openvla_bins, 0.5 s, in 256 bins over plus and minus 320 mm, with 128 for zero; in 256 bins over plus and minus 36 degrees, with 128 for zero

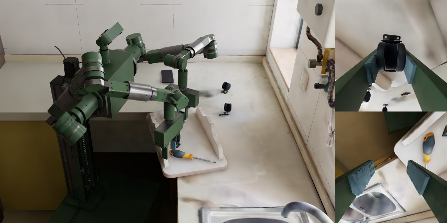R 6 164 1635, 0 83 56, 50 -48 71, 59. L 72 18 1961, 1 82 57, -87 -27 40, 34. Camera 1226, 0 -83 -56

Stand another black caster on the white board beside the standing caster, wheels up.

128 128 128 128 128 128 174 112 140 126 127 134 135 0
